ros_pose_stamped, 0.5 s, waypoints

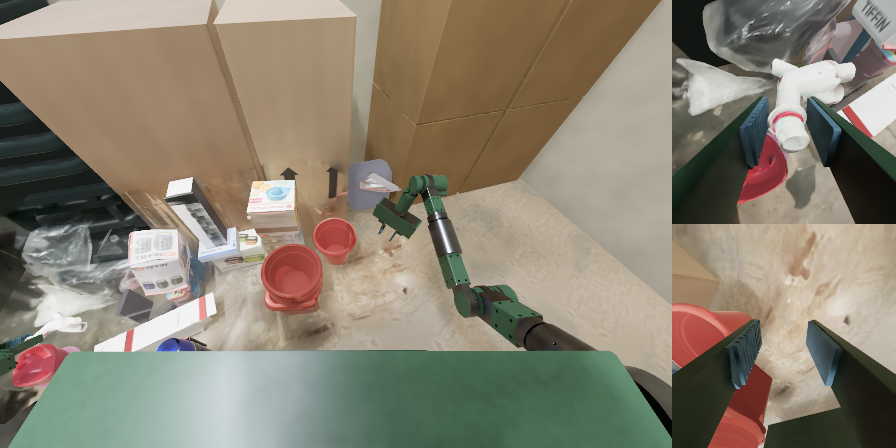R 660 -193 241, 9 12 -99, -60 -78 -15, 42. L 286 910 235, 70 -4 -71, -5 -100 0, 33. Base. Camera 139 1 972, 62 0 -79, 0 -100 -1
right_pose: {position: {x: 0.6604, y: -0.1926, z: 0.2409}, orientation: {x: -0.944, y: 0.322, z: -0.023, w: 0.070}}
right_gripper: {position: 0.0420}
left_pose: {position: {x: 0.2864, y: 0.9101, z: 0.2350}, orientation: {x: 0.924, y: -0.024, z: 0.381, w: 0.013}}
left_gripper: {position: 0.0335}
base: {forward: 0.0000, left: 0.0000, turn_left: 0.000}

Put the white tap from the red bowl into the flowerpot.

right_pose: {position: {x: 0.6604, y: -0.1926, z: 0.2409}, orientation: {x: -0.946, y: 0.317, z: -0.021, w: 0.069}}
right_gripper: {position: 0.0415}
left_pose: {position: {x: 0.2862, y: 0.9103, z: 0.2350}, orientation: {x: 0.923, y: -0.025, z: 0.384, w: 0.011}}
left_gripper: {position: 0.0000}
base: {forward: 0.0003, left: -0.0251, turn_left: -0.044}
